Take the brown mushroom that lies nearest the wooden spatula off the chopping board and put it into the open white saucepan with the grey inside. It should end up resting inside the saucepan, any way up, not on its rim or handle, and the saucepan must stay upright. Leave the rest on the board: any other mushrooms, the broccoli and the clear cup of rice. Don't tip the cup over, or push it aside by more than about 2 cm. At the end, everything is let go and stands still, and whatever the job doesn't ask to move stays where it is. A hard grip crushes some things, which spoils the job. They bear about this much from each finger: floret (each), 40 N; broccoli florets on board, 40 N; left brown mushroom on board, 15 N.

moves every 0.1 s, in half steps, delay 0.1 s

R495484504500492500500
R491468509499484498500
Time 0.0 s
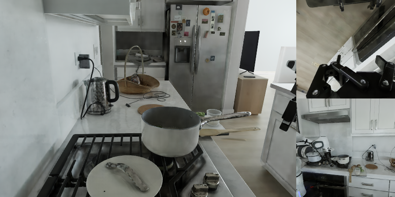C518 R615572399494599515426505433087e698480303

R477440522498470496500
R467418529497460495500
R452410544495452494500
R442412556494448492500
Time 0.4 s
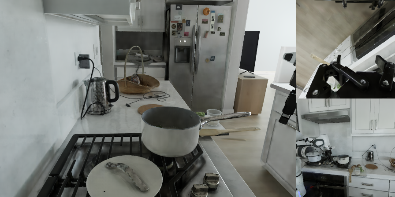C518 R612564401492598515435506424087e698480305

R431428570493444490500
R424444578494444487500
R416464586494444487500
R412476590494444487500
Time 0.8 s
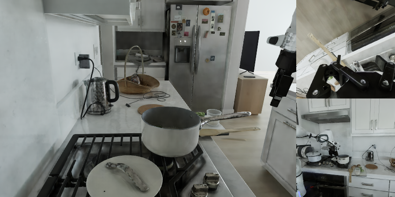C518 R603553410490599513457507410087e693475315

R408490592494444487500
R406500592494444487500
R405512589492444488500
R403518585490444489500
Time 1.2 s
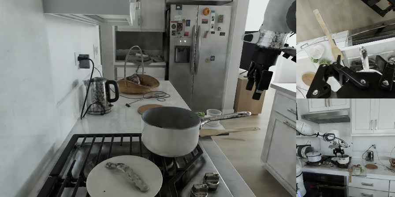C518 R591553422492599510484509402087e680471330

R405526584491444491500
R407532584491442491500
R408540581492442493500
R409544580492444493500
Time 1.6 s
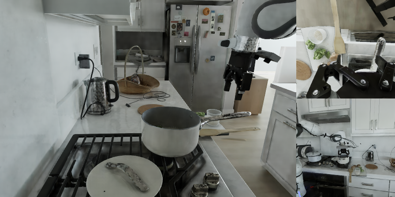C518 R579558434494600507512507401087e664471342

R412552577494444492500
R414556576494444492500
R419562571495444494500
R421566572493444494500
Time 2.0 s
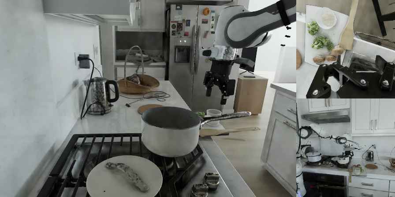C518 R567567444497600504540505408087e649476353

R431566565493448494500
R438566560493450494500
R445558548494460496500
R452548538493468499500
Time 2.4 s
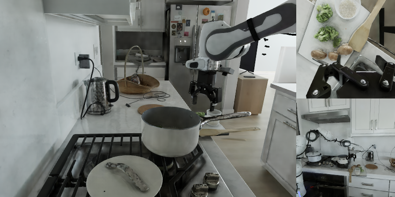C518 R559578452500600503562502421087e637484362

R463532529494480501500
R472518520495488503500
R480504514495494503500
R486494507495496504500
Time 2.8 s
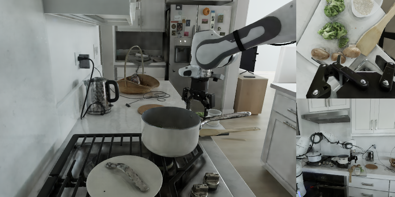C518 R555586456502600502569500428087e631490367

R487488501495498504500
R491488500495498504500
R490490498495498503500
R492490497493498503500
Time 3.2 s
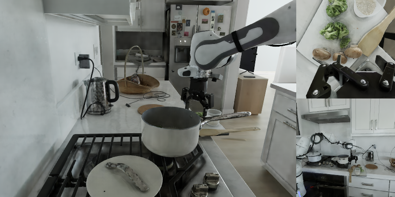C518 R554586457502600502570501428087e631491368

R493492499495498503500
R495496503
hold
hold
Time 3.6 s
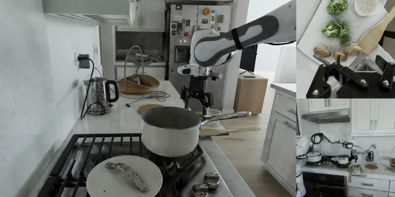C518 R553584457500600500570500429087e631491369

hold
hold
hold
hold
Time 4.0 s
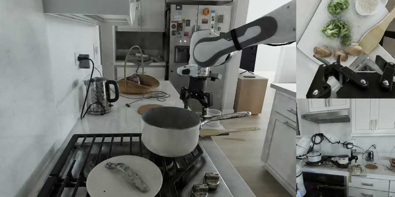C518 R553585457500600500570500429087e630492369

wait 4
R504508503500504500489
R503518505500506500489
R503536507500508500490
R502552510500512500500
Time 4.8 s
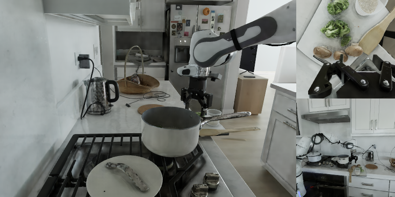C518 R553586457500600499570499429076e630492369

R500560509503512501500
R495558509504510503500
R494550507505508502500
R495534504505506502500
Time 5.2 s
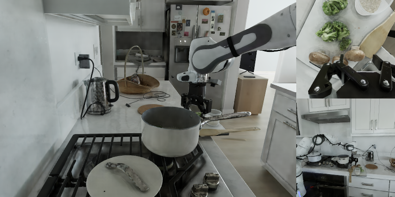C518 R554593458501600498568497427075e629494371

R495526503505506502500
R494522501504504505500
R493524499504504505500
R493526499504504505500
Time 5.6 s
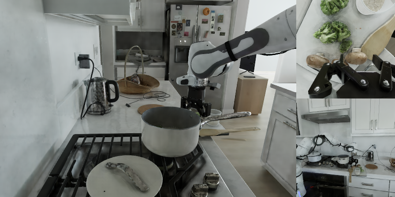C518 R553596458502600498568497427075e628495372

R493528499506504504500
R493528499506504504500
R494522501505504502500
R496516500504504503500
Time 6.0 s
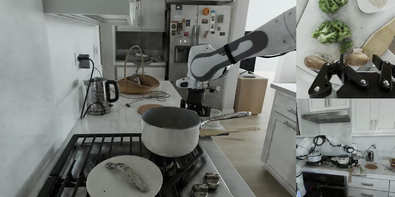C518 R553599457501600498568498427075e627496372

R495510503504504503500
R495508503506504504500
R495506503506504504500
R495506503506504504500
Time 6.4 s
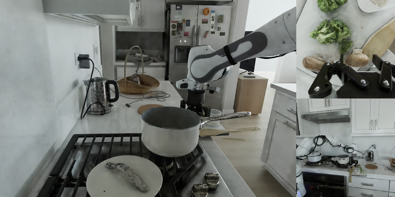C518 R553600457501600498568498427075e627496372

R497506499
R500504496
R501500497
R503496496
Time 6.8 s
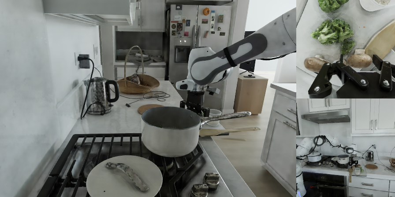C518 R552601458500600500567500426075e627496372

R503494496
R503492496
R503494496
R504496498
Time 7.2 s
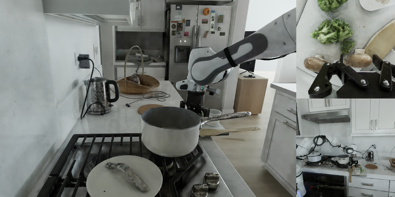C518 R552601458499600500566500425075e627496372

R504498498
hold
hold
R502502504
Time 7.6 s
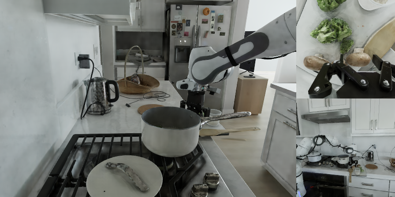C518 R552600457499600500567500425075e628495372

R502502504
hold
hold
hold
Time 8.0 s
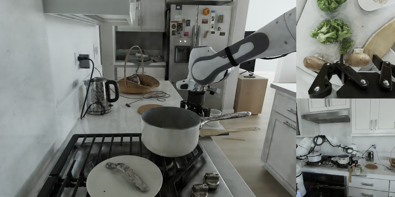C518 R552601457500600500567500426075e628495372

R501500502499500498484
R499500503499500498484
R499500503499500498486
hold
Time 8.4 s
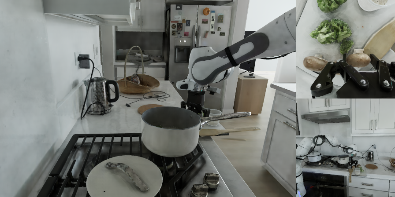C518 R553600457500600500567500426061e628495372

hold
hold
hold
hold
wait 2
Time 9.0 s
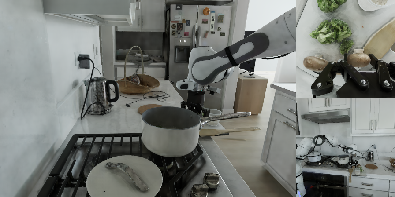C518 R553600457500600500567500426059e628495372

hold
hold
hold
hold
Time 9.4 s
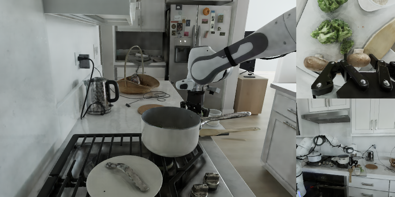C518 R552600457501600500567500426059e627496372

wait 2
R502494499
R502486499
R501466497
R501450497
R501432497
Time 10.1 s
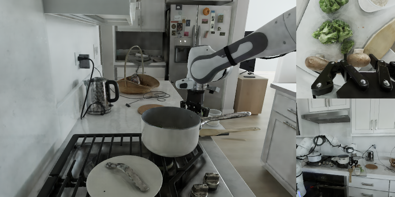C518 R552599458501600500567499425059e627496372

R504420494
R506422493
R507430490
R507452490
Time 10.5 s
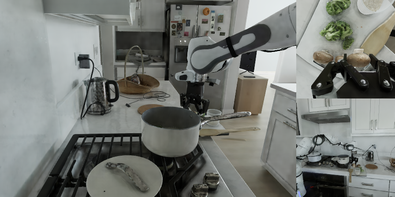C518 R552590459501600500567499425059e628494371

R507472492
R507486492
R507492492
R506492493
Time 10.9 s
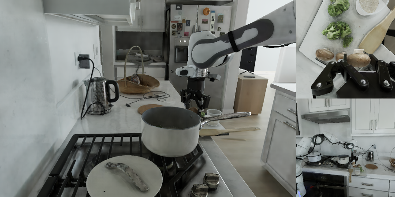C518 R552586458501600500567500425059e629493370

R506492493
R506492493
R506492493
R506494493
R506498493
R504500494
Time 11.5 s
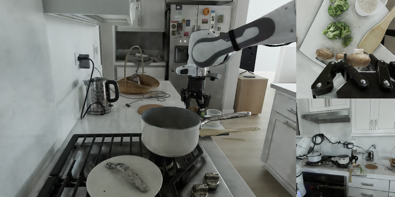C518 R552585458501600500567500425059e630493370

R502502495
hold
hold
R496502502
